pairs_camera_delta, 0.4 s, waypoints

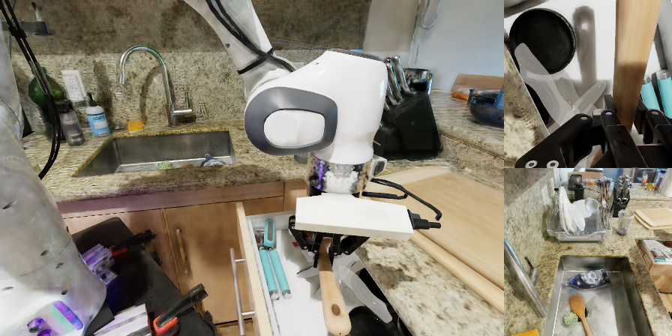R 130 169 457, 1 89 46, -98 -7 16, 22. Camera 366, -1 -89 -46

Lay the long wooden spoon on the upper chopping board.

position x=+4 y=-34 z=-16 rotation rx=+2.8 ry=-3.1 rz=-1.3 grip=-22
